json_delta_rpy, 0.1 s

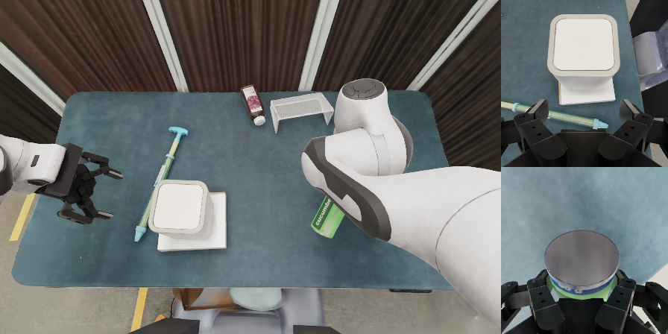R 477 -269 166, -18 -20 -96, -55 -79 27, 63. L 385 303 271, -1 -48 -88, -100 1 0, 85. Camera 219 -26 864, 39 3 -92, 4 -100 -1

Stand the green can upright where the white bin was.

{"right": {"position": {"x": 5.3, "y": 8.7, "z": 2.2}, "rotation": {"roll": -2.1, "pitch": -3.6, "yaw": -0.2}, "grip": 0.28}}
